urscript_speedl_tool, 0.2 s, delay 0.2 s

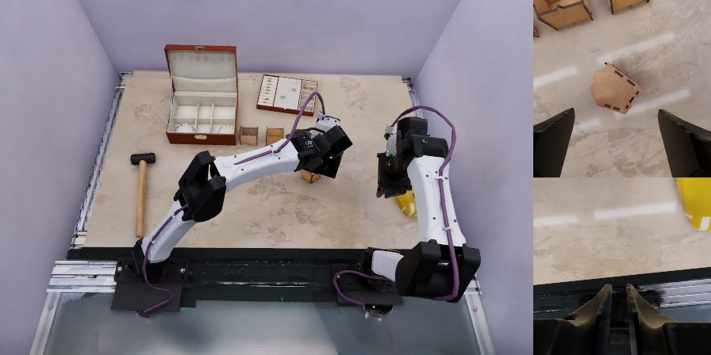R 328 801 381, 3 97 23, 99 -1 -11, 15. L 155 850 499, 20 77 60, 94 1 -33, 86. Camera 960, 2 88 47, 100 -2 0

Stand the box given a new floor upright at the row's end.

speedl(in_tool([0.000, 0.000, 0.000, 0.00, 0.00, 0.00]), a=5) # right
rq_move(209) # right
speedl(in_tool([-0.013, 0.002, 0.057, 0.00, -0.01, 0.01]), a=5) # left
rq_move(2) # left
